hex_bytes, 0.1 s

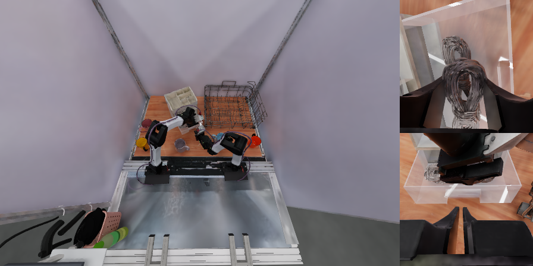R -20 846 463, -48 10 87, 87 0 48, 5. L -58 885 579, 38 80 46, 30 36 -88, 48. Camera 936, 2 88 47, 100 -2 0

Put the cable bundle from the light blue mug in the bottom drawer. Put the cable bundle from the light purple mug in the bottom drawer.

800800800800800800F418017F780380A7FF8064DC
